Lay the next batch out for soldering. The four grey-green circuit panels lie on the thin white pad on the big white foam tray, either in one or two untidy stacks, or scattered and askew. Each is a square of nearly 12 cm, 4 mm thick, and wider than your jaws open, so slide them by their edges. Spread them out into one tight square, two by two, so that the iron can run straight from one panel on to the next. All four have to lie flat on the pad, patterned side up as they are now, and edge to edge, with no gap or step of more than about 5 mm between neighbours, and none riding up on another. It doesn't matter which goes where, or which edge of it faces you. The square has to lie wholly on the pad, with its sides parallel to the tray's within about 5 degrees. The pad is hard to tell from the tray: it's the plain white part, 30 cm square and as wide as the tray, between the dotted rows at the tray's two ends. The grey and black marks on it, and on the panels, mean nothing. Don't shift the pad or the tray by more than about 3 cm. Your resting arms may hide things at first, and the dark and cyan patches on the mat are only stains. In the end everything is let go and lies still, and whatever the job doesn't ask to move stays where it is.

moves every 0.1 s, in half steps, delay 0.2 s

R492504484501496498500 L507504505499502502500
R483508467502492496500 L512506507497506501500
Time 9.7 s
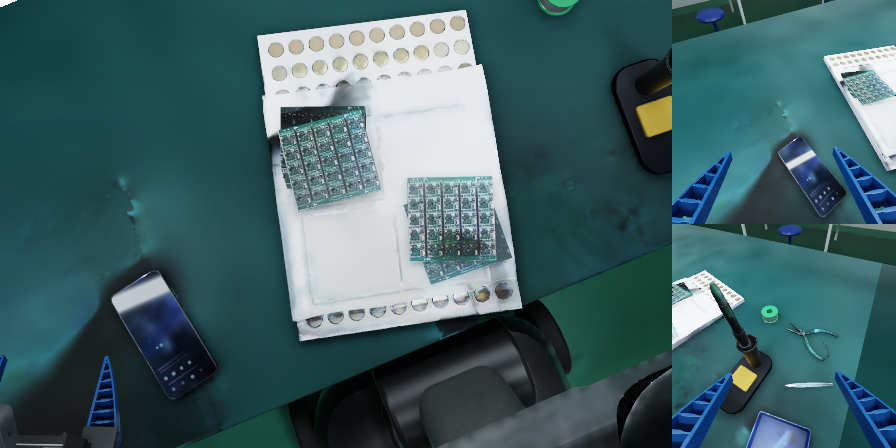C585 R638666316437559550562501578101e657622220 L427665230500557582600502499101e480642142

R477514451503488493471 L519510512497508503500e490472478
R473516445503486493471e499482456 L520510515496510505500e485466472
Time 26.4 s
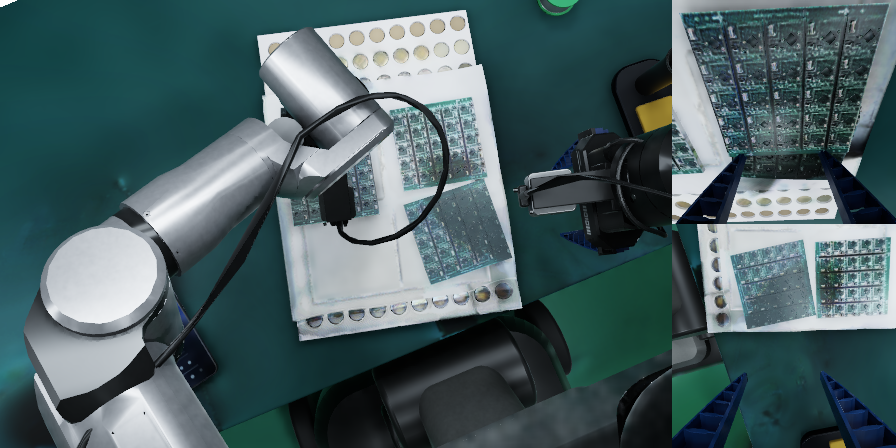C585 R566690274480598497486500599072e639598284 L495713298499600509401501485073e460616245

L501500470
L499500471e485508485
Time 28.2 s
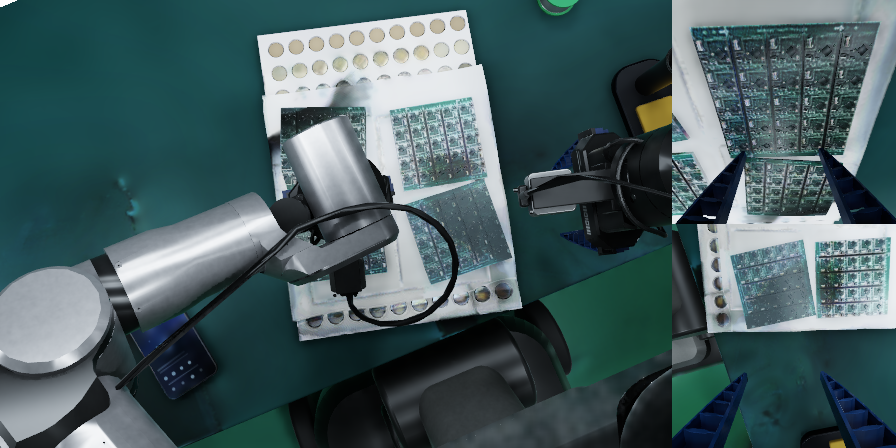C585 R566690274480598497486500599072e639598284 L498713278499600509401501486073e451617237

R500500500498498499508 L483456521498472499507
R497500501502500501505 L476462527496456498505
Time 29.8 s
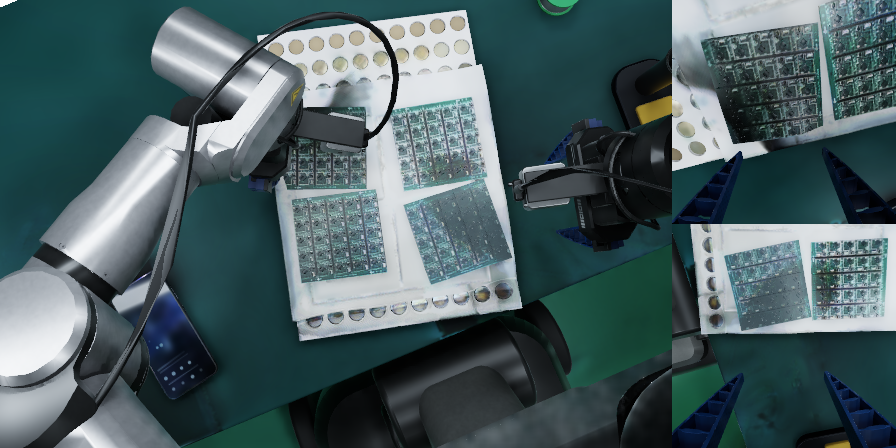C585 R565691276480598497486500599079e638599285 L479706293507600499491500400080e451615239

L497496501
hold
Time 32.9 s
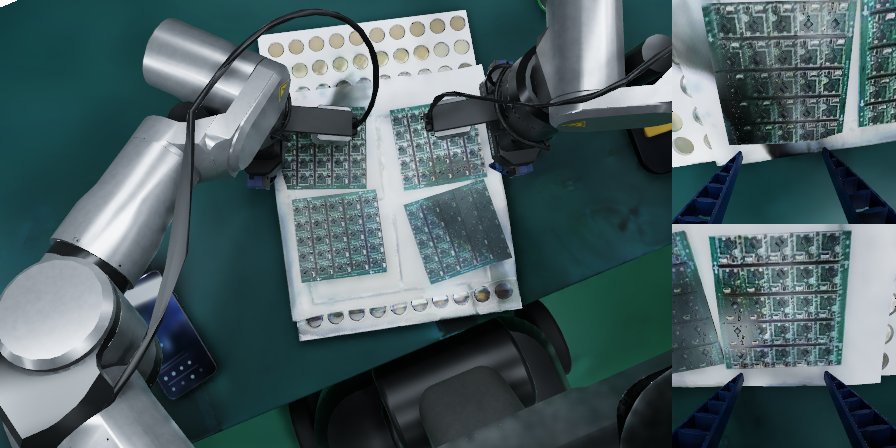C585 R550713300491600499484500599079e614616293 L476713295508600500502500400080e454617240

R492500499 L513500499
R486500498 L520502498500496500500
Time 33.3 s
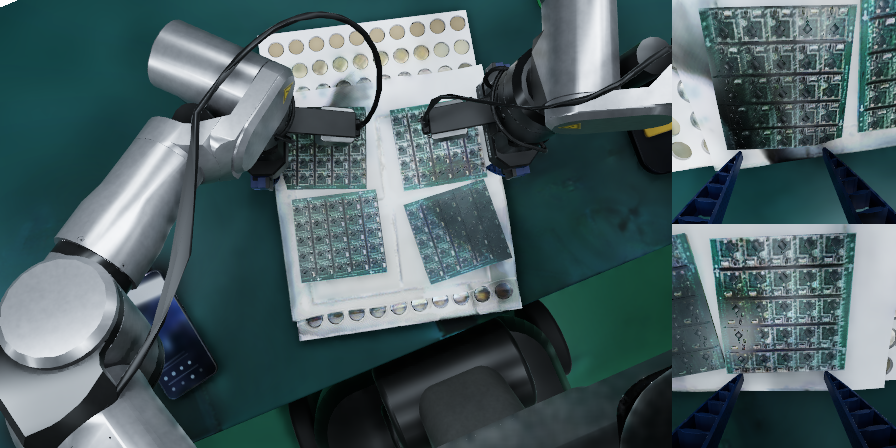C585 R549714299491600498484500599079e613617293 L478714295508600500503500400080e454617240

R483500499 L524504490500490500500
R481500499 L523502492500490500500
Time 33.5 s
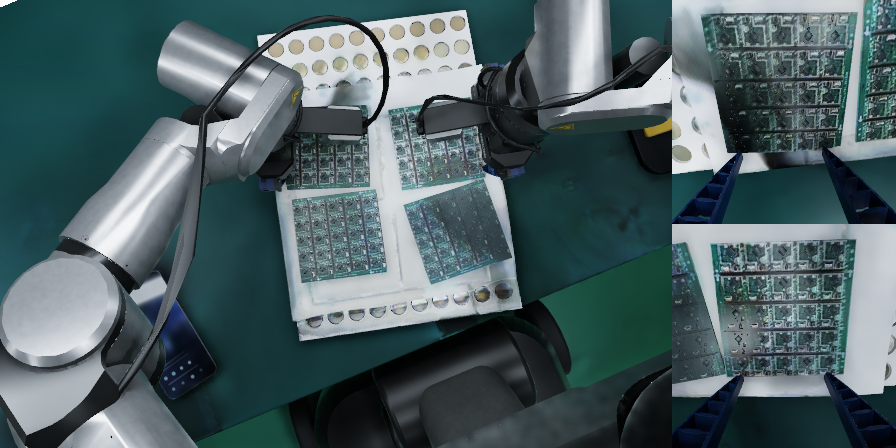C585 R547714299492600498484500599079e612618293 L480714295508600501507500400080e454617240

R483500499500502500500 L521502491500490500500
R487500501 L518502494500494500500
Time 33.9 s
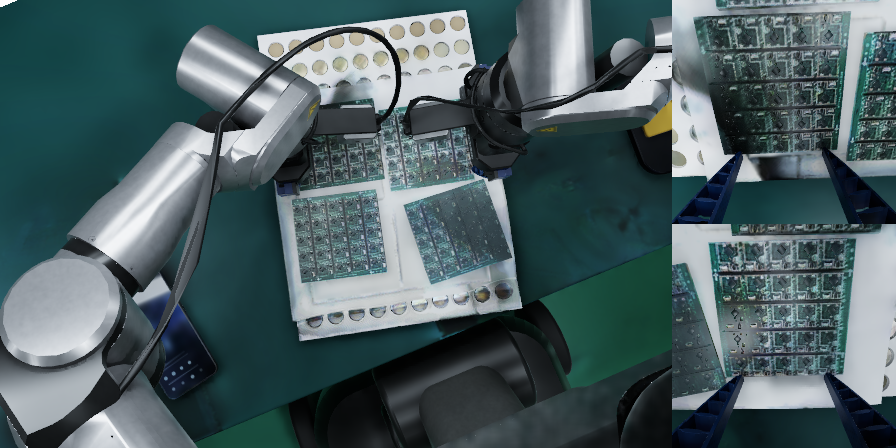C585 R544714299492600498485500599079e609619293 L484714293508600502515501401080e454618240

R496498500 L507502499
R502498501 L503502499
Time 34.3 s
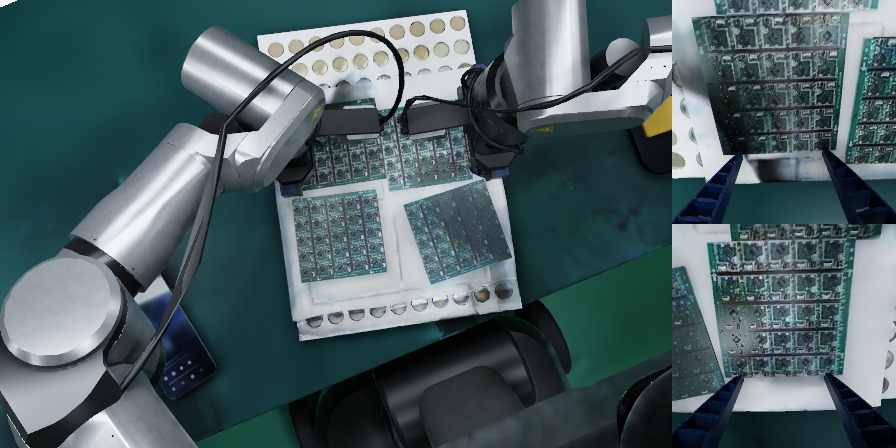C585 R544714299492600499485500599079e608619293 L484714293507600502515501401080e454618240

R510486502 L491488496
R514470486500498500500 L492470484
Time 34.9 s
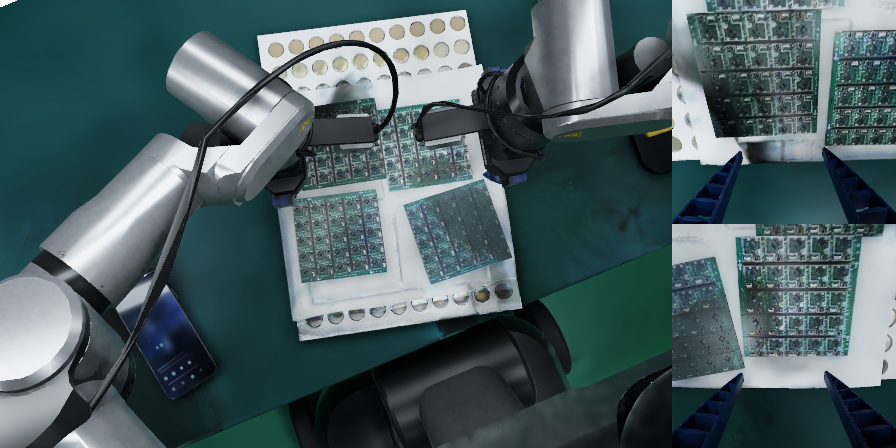C585 R547708295492600498483501599079e613615294 L482708288508600502515500401080e448614236

R529498430500488500500 L495498422
R530502428498488499500 L497504423
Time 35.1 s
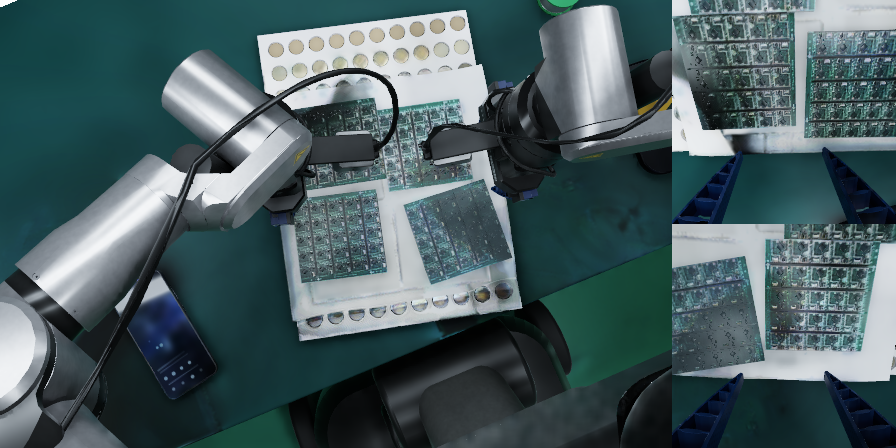C585 R549705289492600498480500598079e615614293 L482705282508600502515501401080e444612232

R528502432498488499500 L499502428498502499500
R522500446500490500500 L500502442
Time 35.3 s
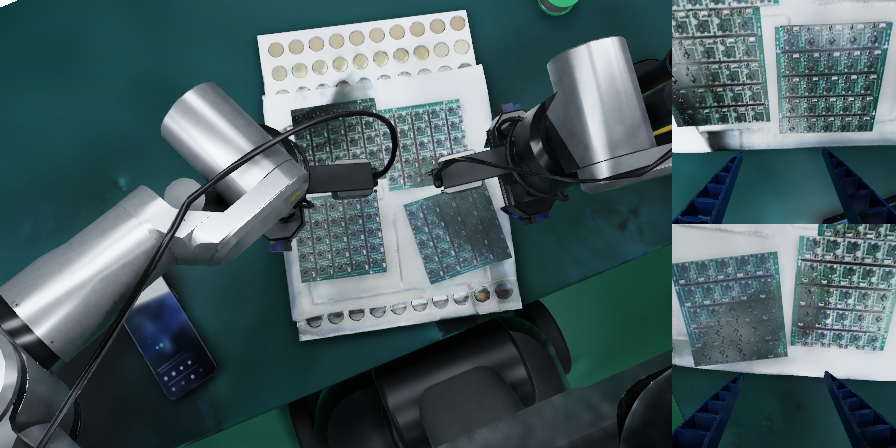C585 R552705282492600498475500597079e617614293 L482705274508600502514501401080e440611228

R518500456500492500500 L499502454
R510500476 L499502476
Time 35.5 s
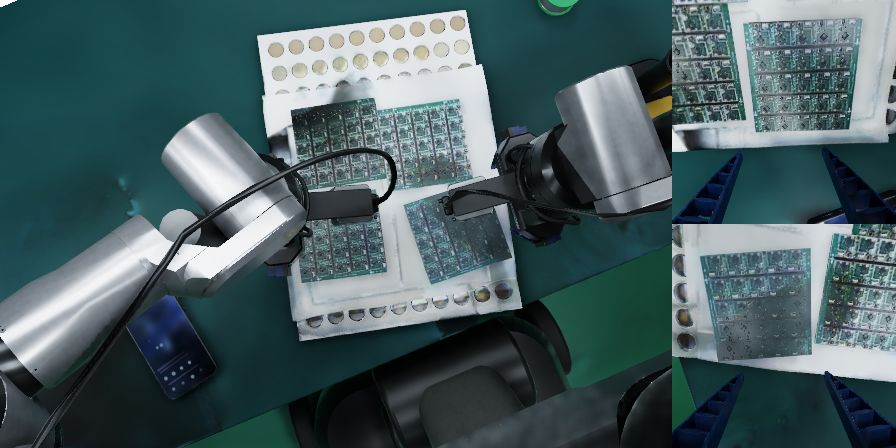C585 R554705276492600497471500596079e619615292 L482705268508600501513500401080e437610224

R506502492 L499502491
hold
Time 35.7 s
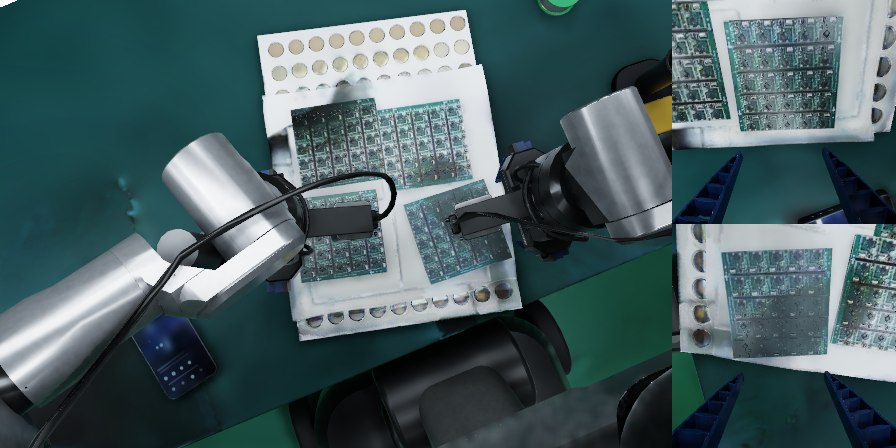C585 R555705272492600497469500595079e620615291 L482705264508600501513500401080e436610222

hold
R504512502 L498512499
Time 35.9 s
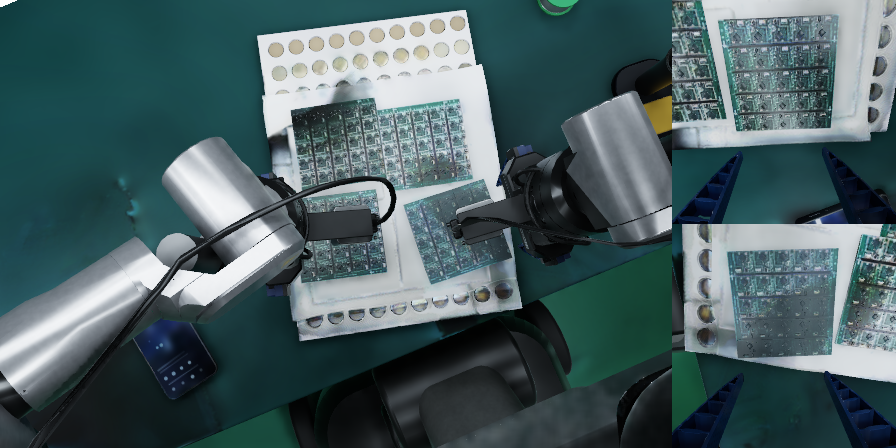C585 R555705272492600497469500595079e620616291 L482705263508600501513500401080e436610222

R504522502 L500522500
R503534499 L502534496
R501538498 L503538497
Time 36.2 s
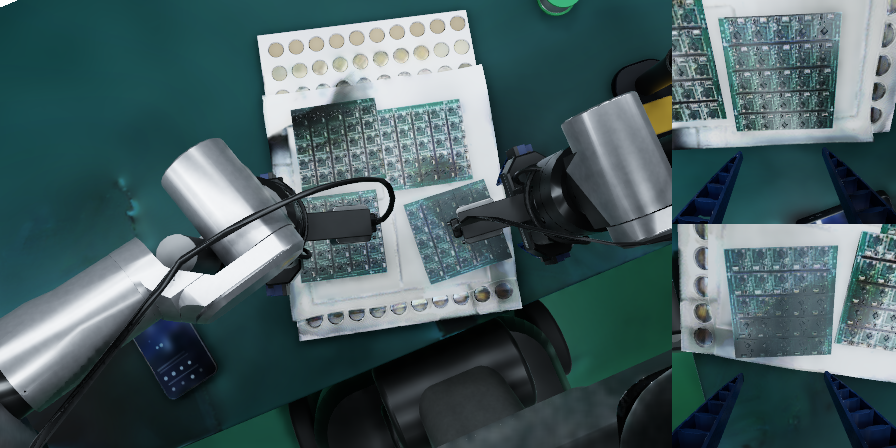C585 R556706272492600497469500595079e620616291 L481707263508600501513500401080e436610221

R503532497 L502532496
R502522496 L501522498
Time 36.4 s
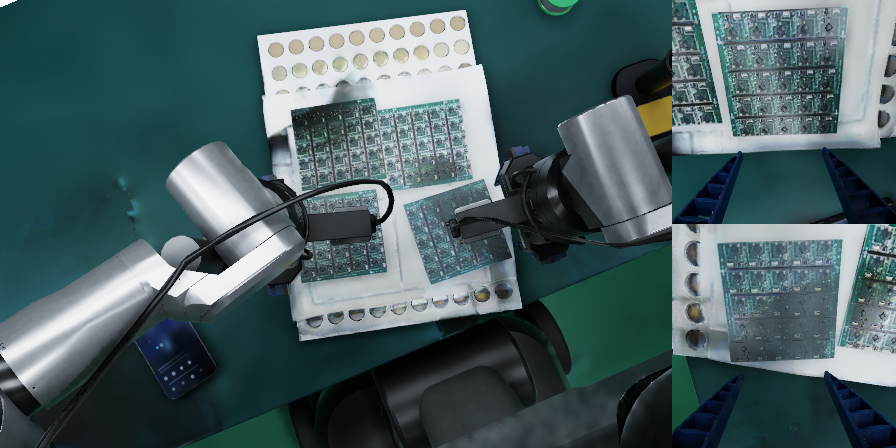C585 R556710273492600497469500595079e620618290 L482710263508600501513500401080e436612222

R501512498e492500503 L501512498
R500506500e491496505 L501508498
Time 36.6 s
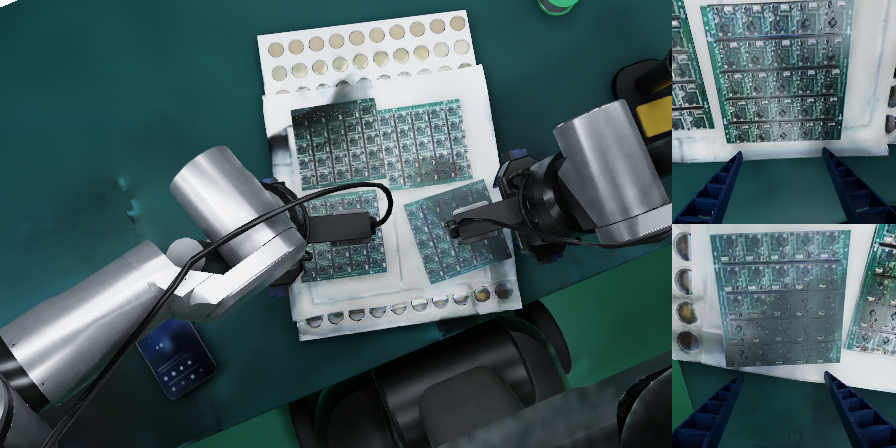C585 R556713272492600497469500595079e619619290 L482713263508600501513500401080e437614222

R493500501 L506502500
R488498497 L512500503
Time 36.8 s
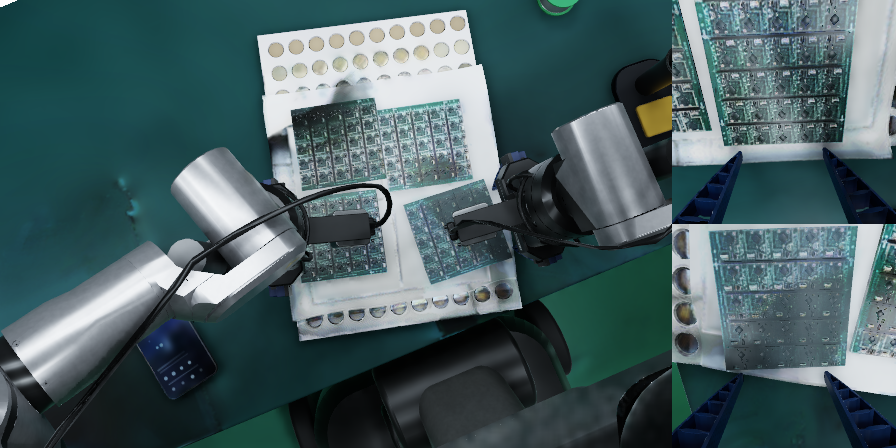C585 R556714272492600497469500595079e619619290 L482714263508600501513500401080e437614222

R483498493501506498500 L516500502
R482498492501514498500 L519500501
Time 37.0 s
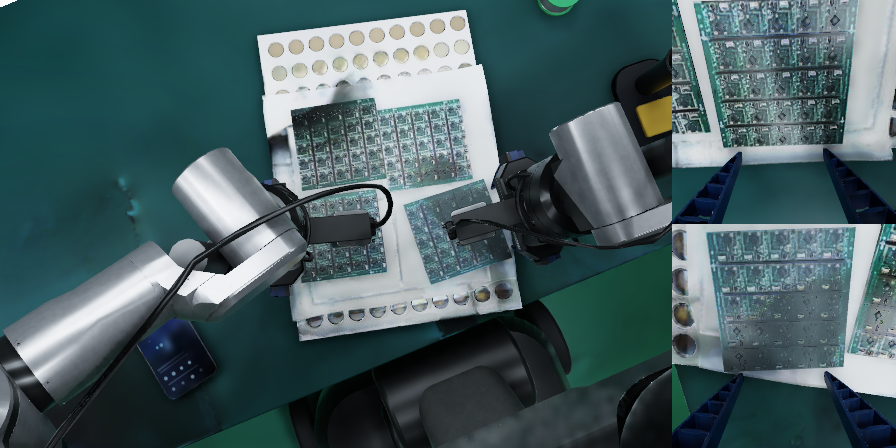C585 R555714272492600497469500595079e618619290 L482714263508600501513500401080e437615222

R478498491500516500500 L522500500500500500500
R479500489499516502500 L522500500
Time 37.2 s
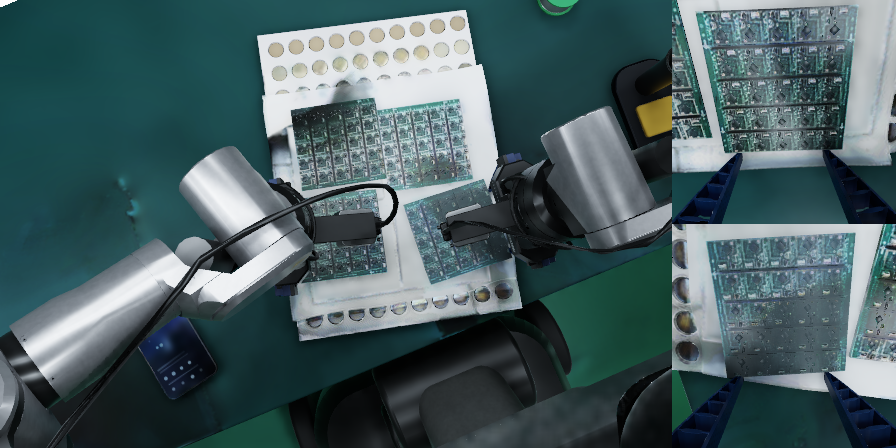C585 R554714271493600497472501596079e616620290 L484714263508600501513500401080e438615223

R479502489499514502500 L522500500501500498500e507514503
R480500490500514500500e476504505 L520500500e506514500
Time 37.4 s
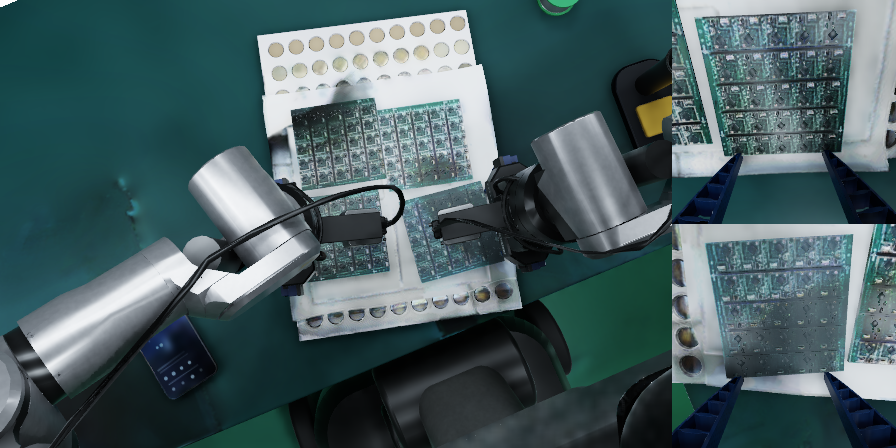C585 R552714270493600498478501598079e614622290 L485714263508600501514500401080e439616223

R483500493500508500500e477496508 L519500501
R487500499 L516500502
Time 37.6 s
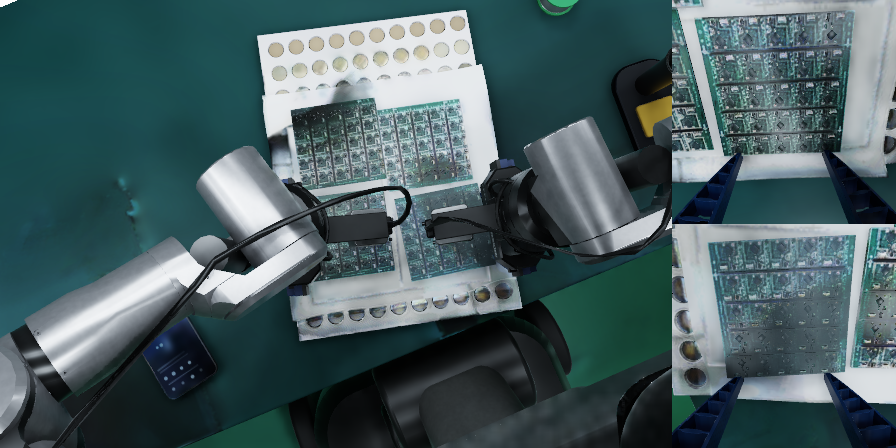C585 R550714269492600498484501599079e613623290 L487714263508600501514500401080e439617224

R493500501 L508500501
R496498500 L504500502
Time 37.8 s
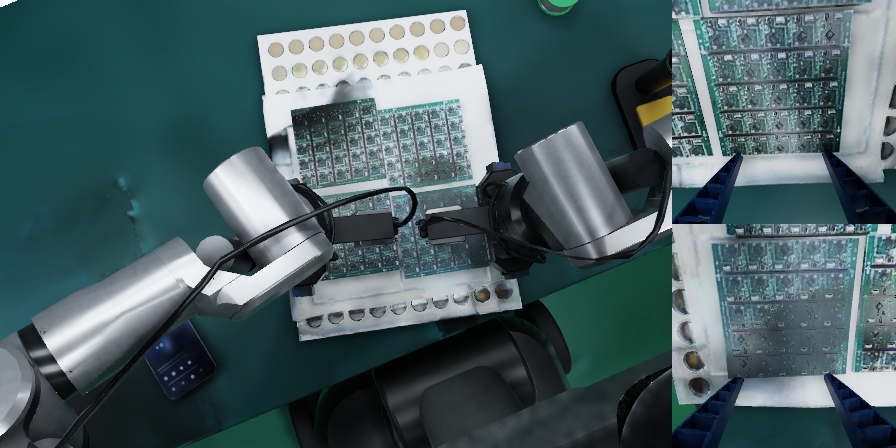C585 R549714268492600498485501599079e611623291 L489714263509600501514500401080e440618224

R502498501 L499500502
R508498501 L494500500
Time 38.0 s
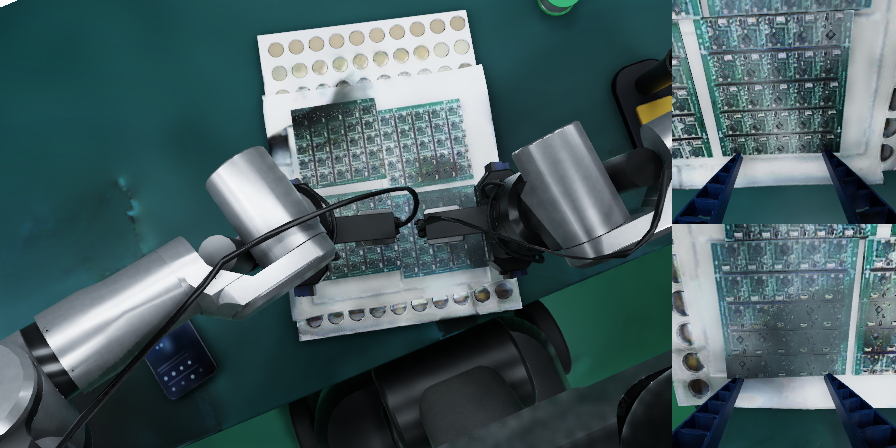C585 R548714268492600498485501599079e610623291 L489714263509600501514500401080e440618224

R510492502 L489492500
R511486500 L490484498
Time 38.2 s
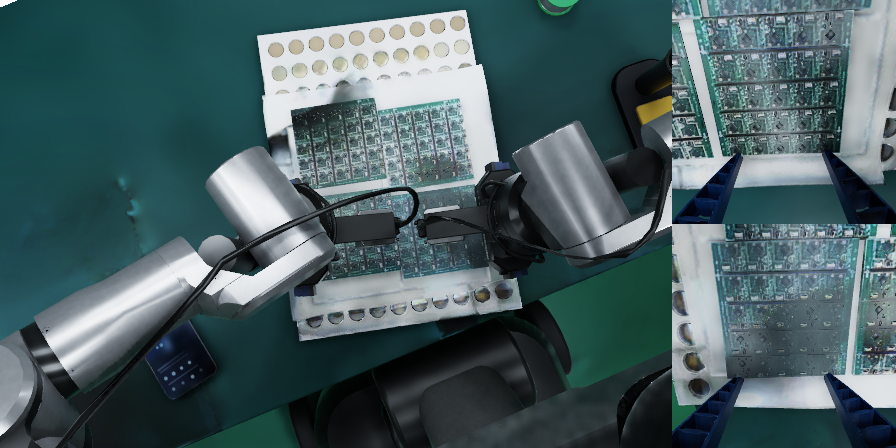C585 R549714269492600498485501599079e610623291 L489714263509600501514500401080e440618224

R514470502e511468511 L502468496501512503500
R517458507501502503500e518456514 L511458494501524503500
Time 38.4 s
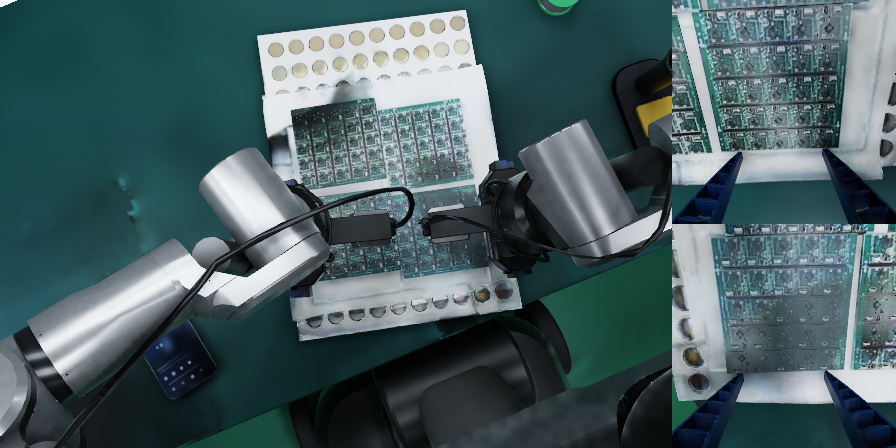C585 R550713269492600498485501599079e612621291 L488713263509600501514500401080e439617223

R520458510 L526462489501538503521
R523464507500500504500 L533472488501546503521
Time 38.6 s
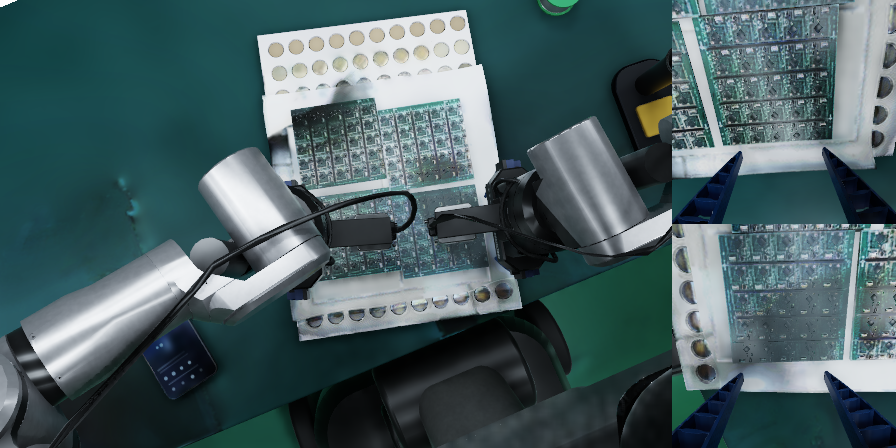C585 R551710269492600498486501599079e613619292 L488710262508600501508500400080e439615224

R525480508 L546486482499556502512
R528492510500500506500 L550496479501562503500
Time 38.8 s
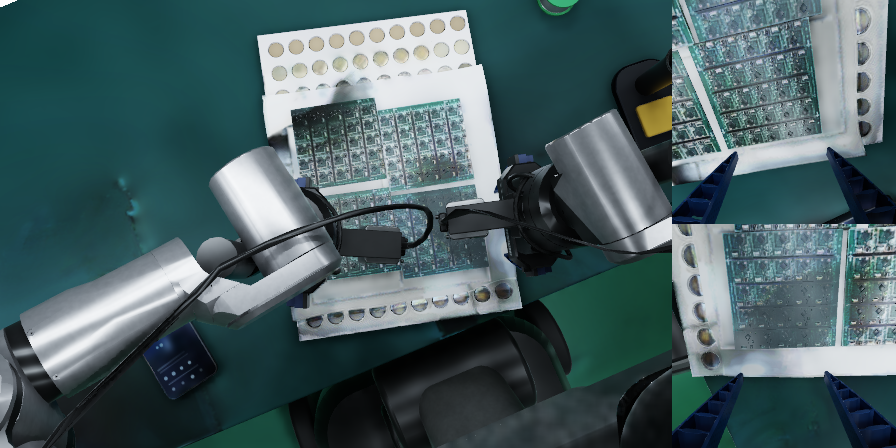C585 R554706269491600498486501599079e616615293 L490707261507600500494501400094e439613225

R534490507500500506500 L554500475501568503500
R538484507498500504500 L556500474500570504500
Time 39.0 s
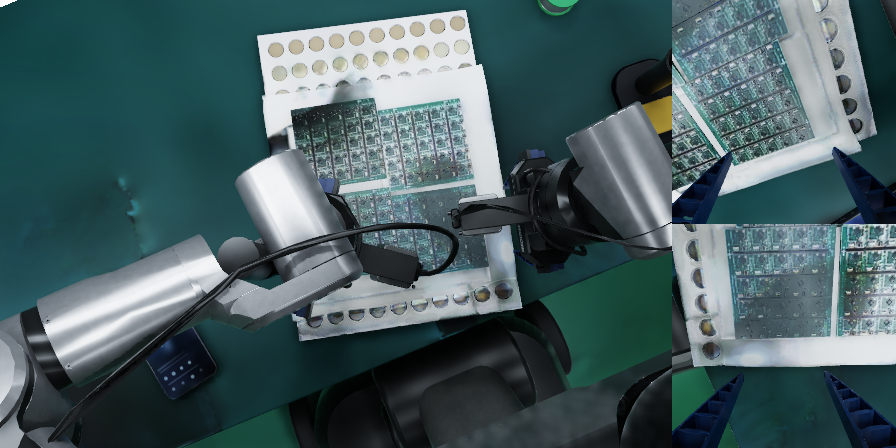C585 R556704271489599498486500599079e620612292 L495705259506600499473501404100e441613228

R536472508498500506500 L557498476503570503500
R535464510 L557498476503572503500
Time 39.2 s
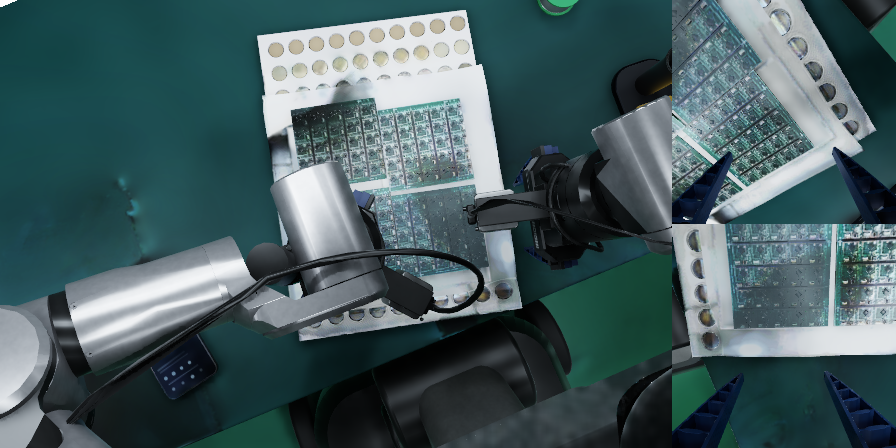C585 R560703271487599498486500599079e625609291 L500706256505600498450500413100e444613232

R533462509500502504500 L553500477503570503500e547484550
R528464510501500507500 L552500478504566502500e549480549
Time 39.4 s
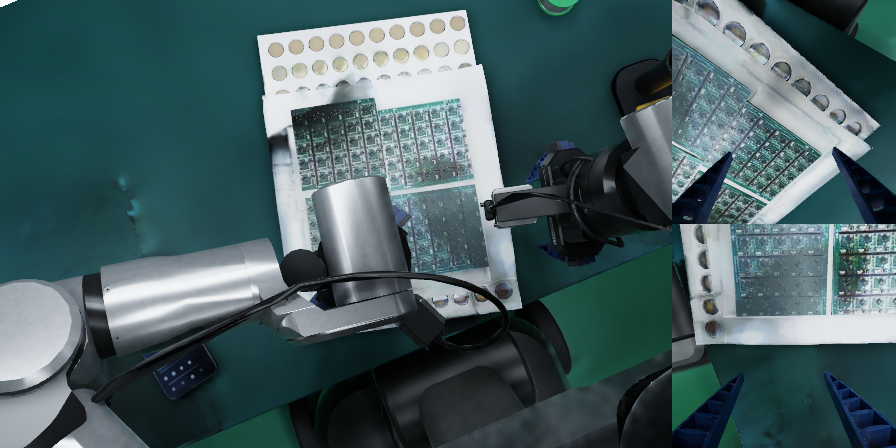C585 R563700272485599497485501599079e630605289 L506705254503600498430500429100e448614236

R527468509 L544500482504560502500
R525470508500502504500 L543500481504554502500
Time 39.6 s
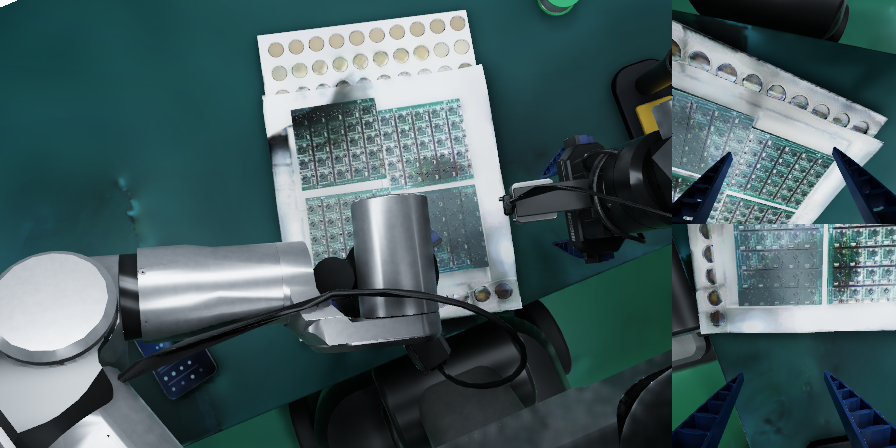C585 R566697273483599497486501599079e635600287 L512705251502600498414501448100e453613241

R518474508 L532500485504542502500
R517480507 L524500488502532501500
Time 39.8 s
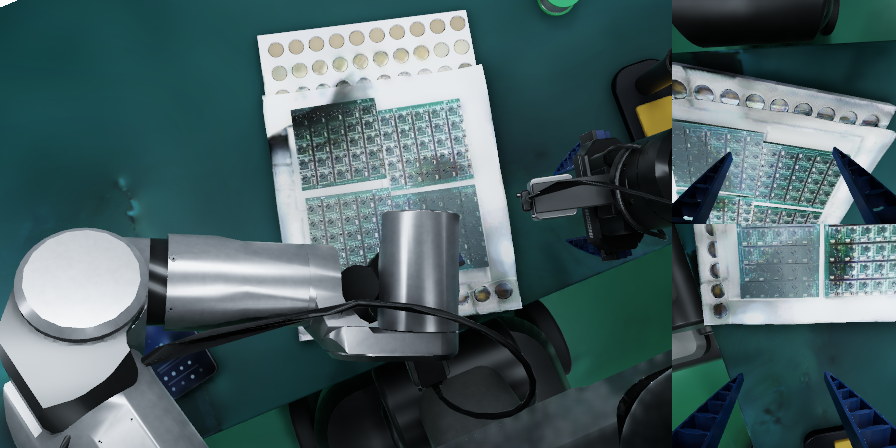C585 R569694273482598497486501599079e639596284 L516706249501600499406501467100e457611244

R507490503 L513500495502518501500e521486517
R499496502 L505498498e512486512
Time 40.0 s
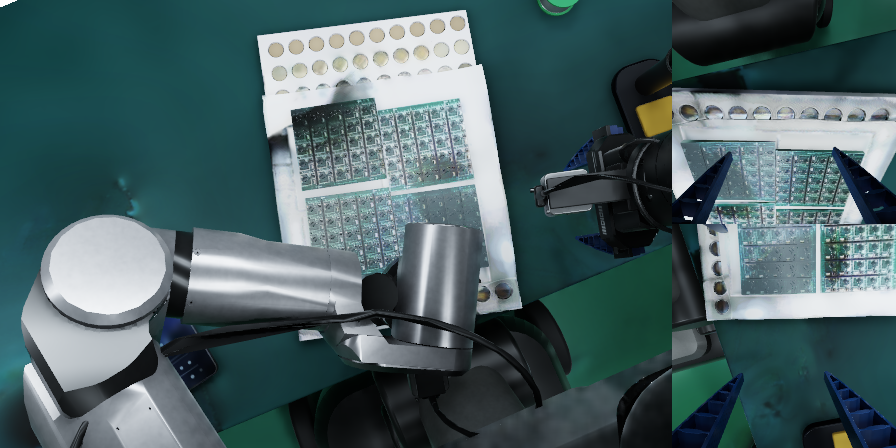C585 R571691274481598497486501599079e641592282 L519706248501600500402501481100e460611246

hold
hold
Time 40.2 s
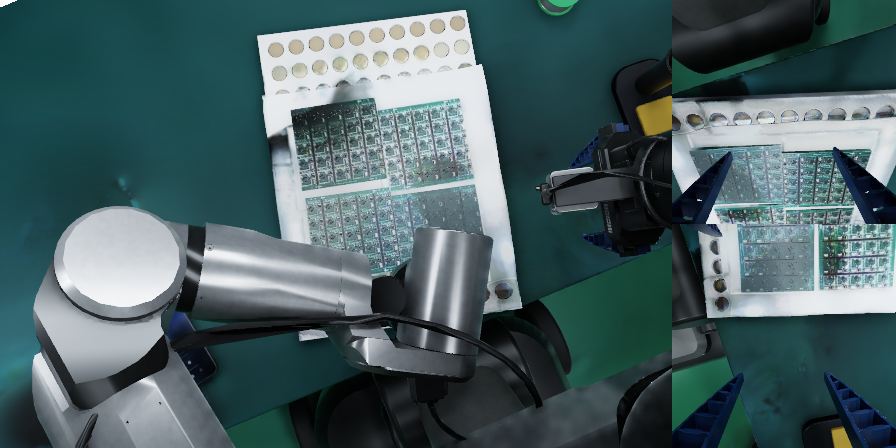C585 R572691274481598497486500599079e642591282 L520706247501600500401501485100e461610248

hold
hold
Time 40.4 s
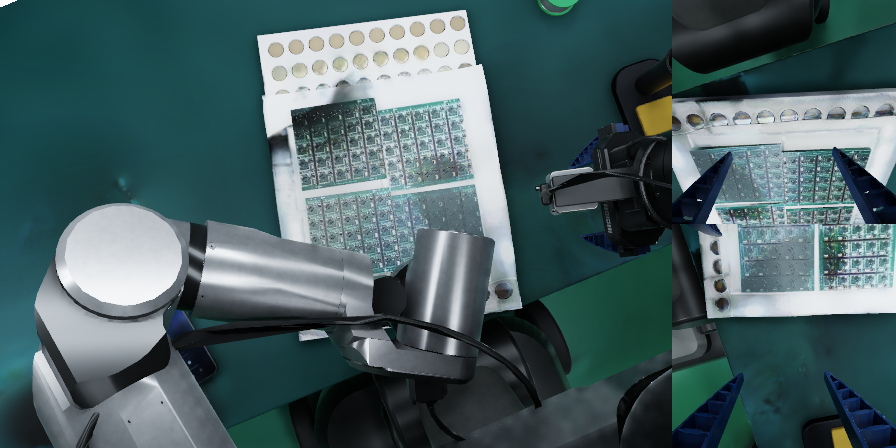C585 R572691274481598497486500599079e642591282 L520705247501600501401501486100e461610248

L500512500
L502522501499498502500
L502534501
L502538501
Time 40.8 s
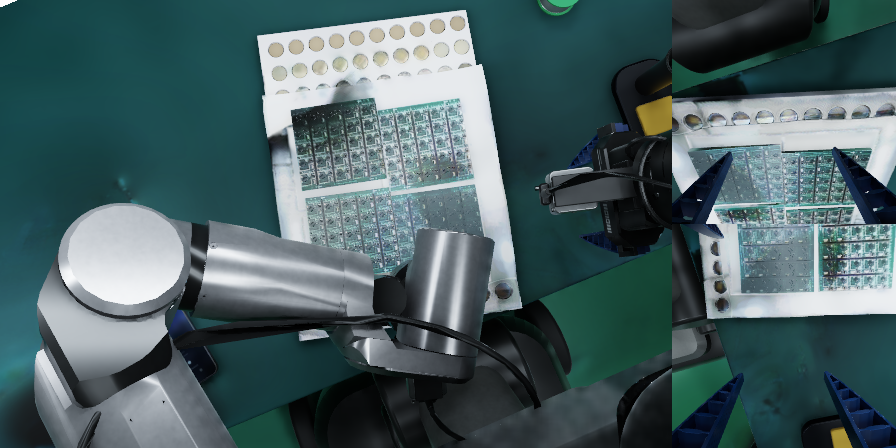C585 R572690274481598497486500599079e642591282 L520707247500600501401500486100e462610248

L501530498
L501520498
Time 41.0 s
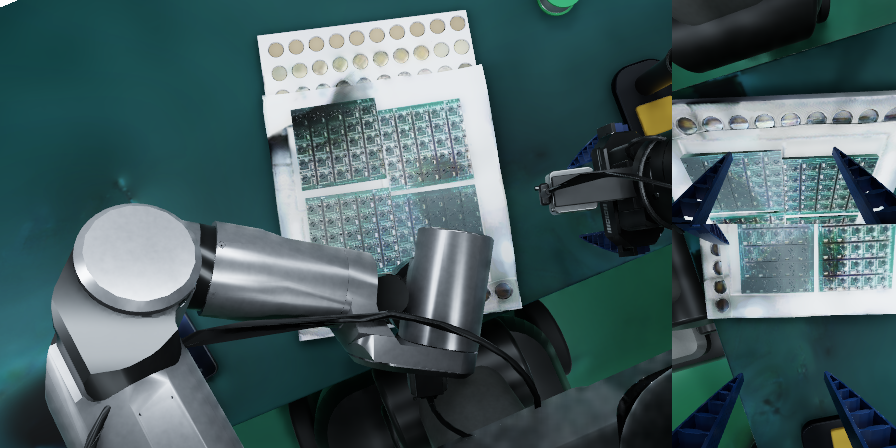C585 R572690274481598497486500599079e642591282 L520710248500600501401500485100e463613248

L502512501
L501508498
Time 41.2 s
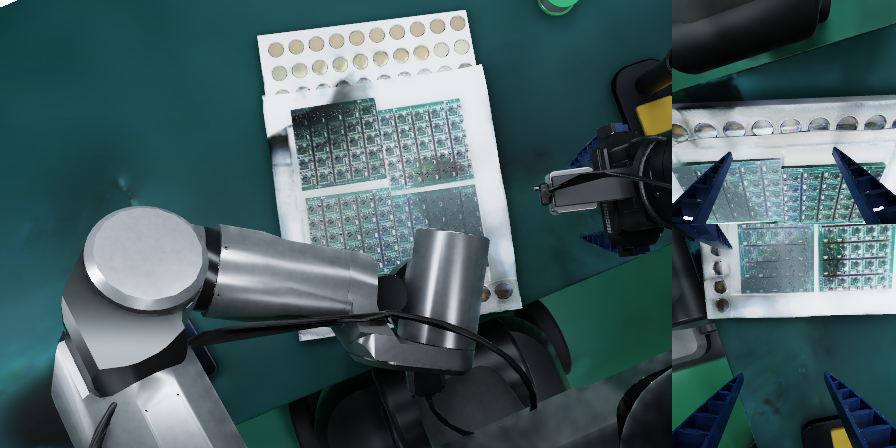C585 R572690274481598497486500599079e642591282 L520713248500600500401500485100e463614247

L500502506
L499500513
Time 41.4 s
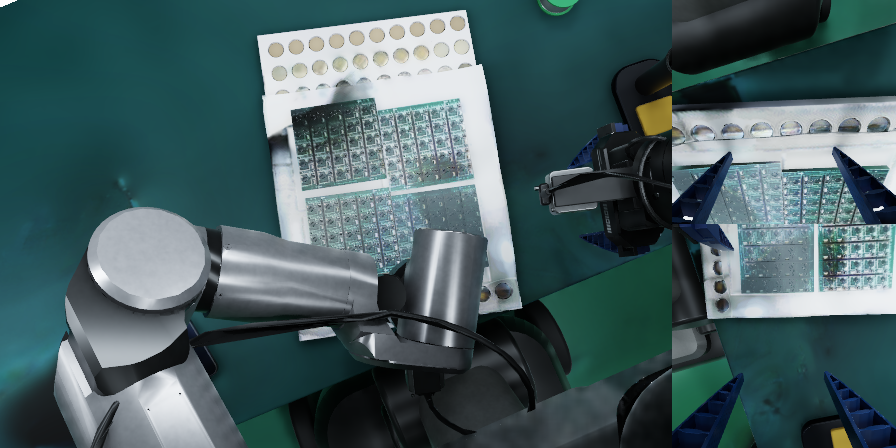C585 R572690274481598497486500599079e642591282 L520714248500600500401500485100e464615247

L500498522e493504495
L497498527e493506495
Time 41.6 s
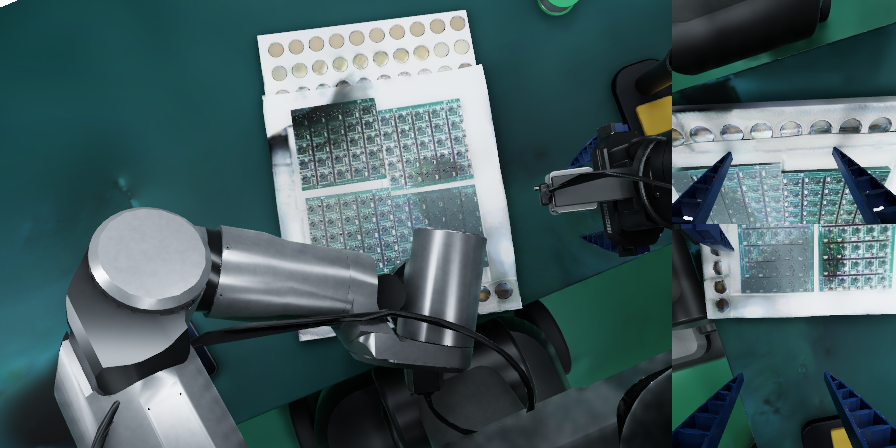C585 R572690274481598497486500599079e642591282 L520714248500600500401500485100e463615247

L496500526
L496500526
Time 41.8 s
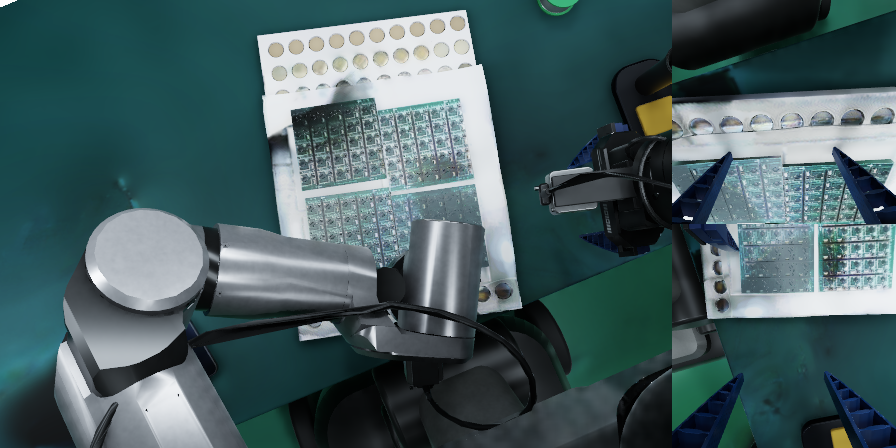C585 R572690274481598497486500599079e642591282 L520714250500600500401500486100e463615247

L497498529
L497498529
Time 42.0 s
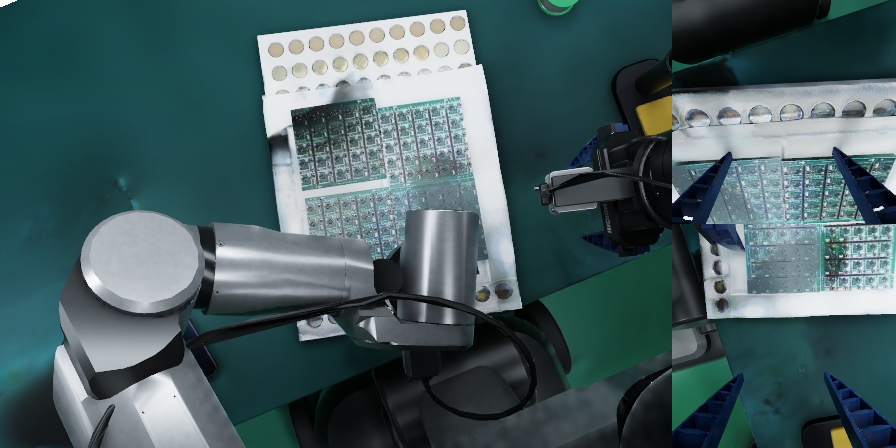C585 R572690274481598497486500599079e642591282 L520714252500600500401500485100e463615247

L496498526
L496498520
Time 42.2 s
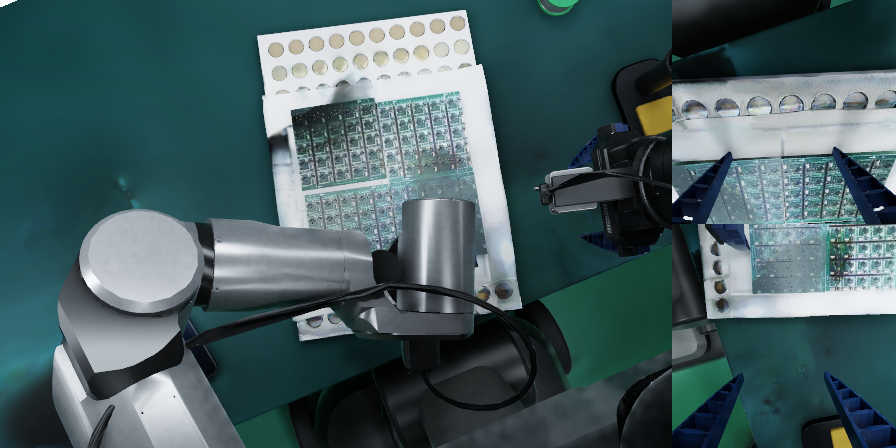C585 R572690274481598497486500599079e642591282 L520714255500600500401500485100e463615247

L499498513
L498500510
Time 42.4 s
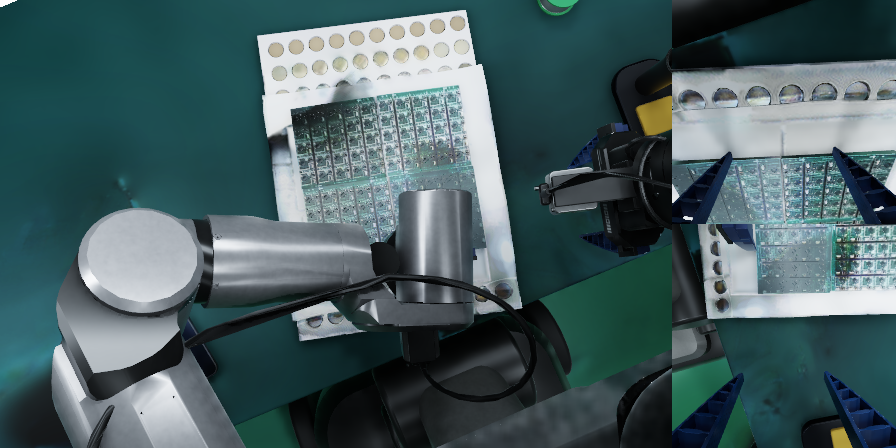C585 R572690274481598497486500599079e642591282 L519714256500600500401500485100e463614247

L500500500
L501500492
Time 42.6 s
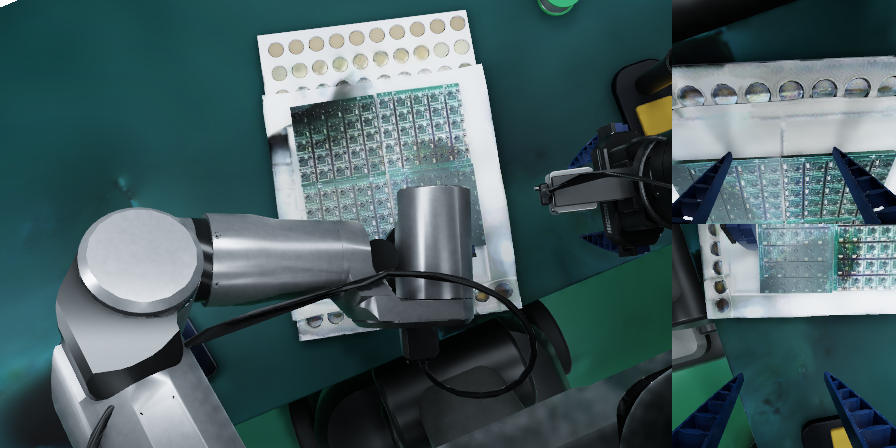C585 R572690274481598497486500599079e642591282 L519714257500600500401500485100e463614247

L501500492
L500500496
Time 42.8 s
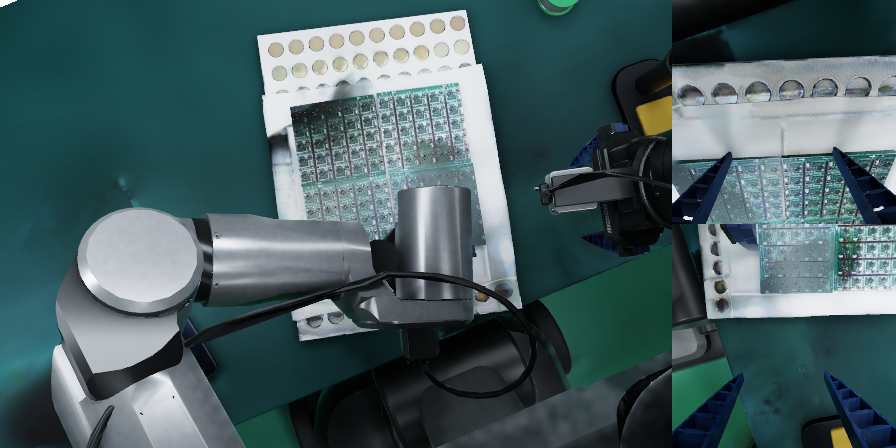C585 R572690274481598497486500599079e642591282 L519714257500600500401500485100e463614247

hold
hold
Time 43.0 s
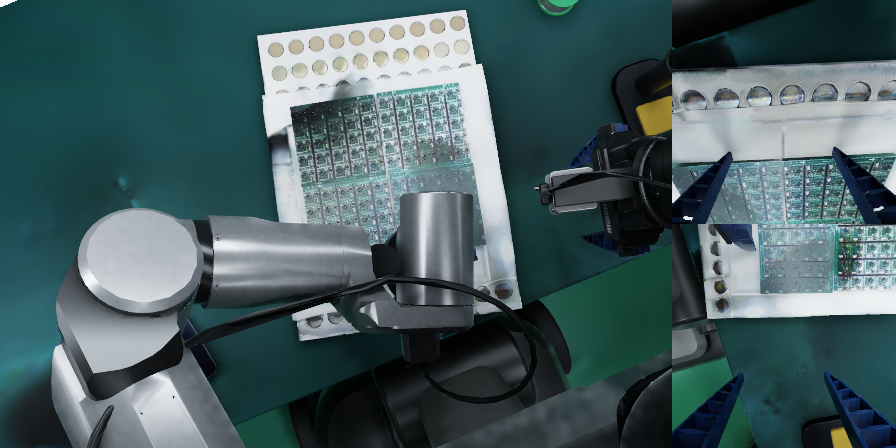C585 R572690274481598497486500599079e642591282 L520714256500600500401500485100e463614247

L500494496
L500486494
L484470496
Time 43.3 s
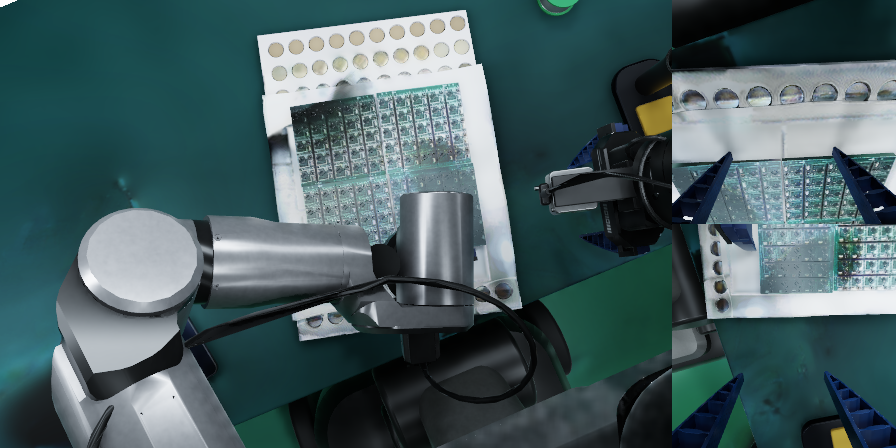C585 R572690274481598497486500599079e642591282 L519714256500600500401500485100e463614247

L468456500
L448460506
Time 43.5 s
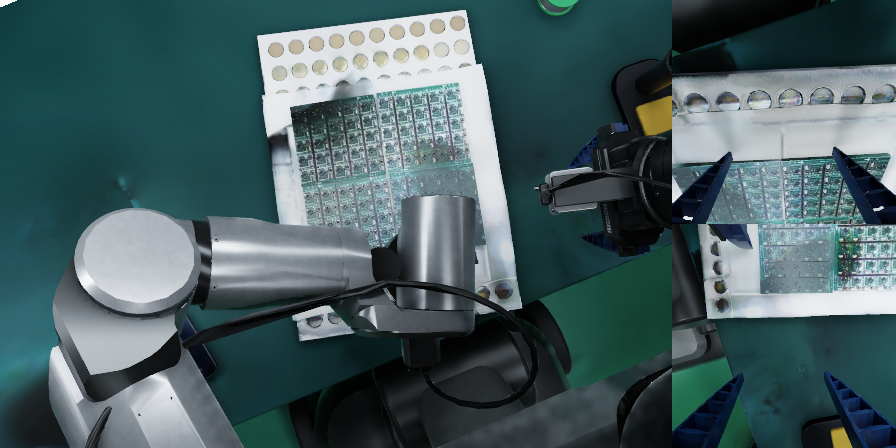C585 R572690274481598497486500599079e642591282 L519712255500600500401500485100e462613247

L436468513
L422482515
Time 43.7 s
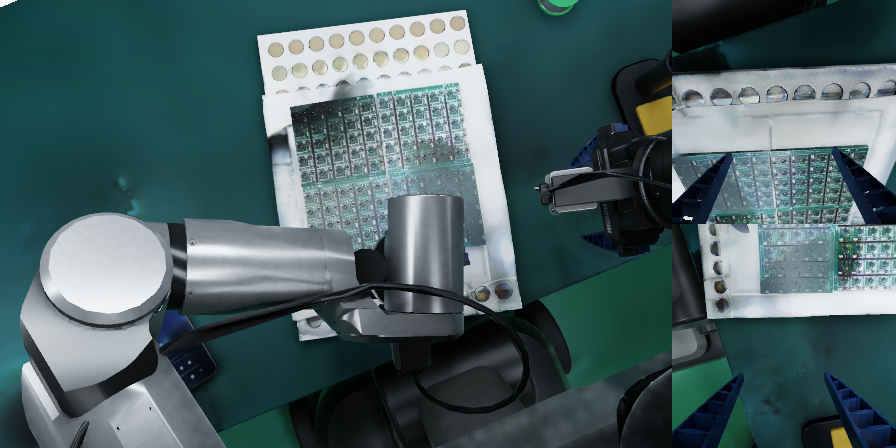C585 R572690274481598497486500599079e642591282 L515708255500600500401500485100e458610246

L417492518
L408482514
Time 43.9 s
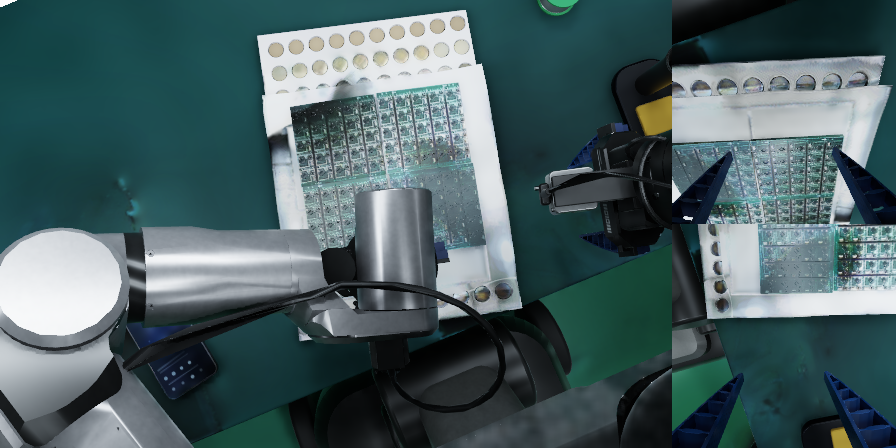C585 R572690274481598497486500599079e642591282 L508705256500600500401500486100e452606242

L406466513e438462435
L407458516e443462433
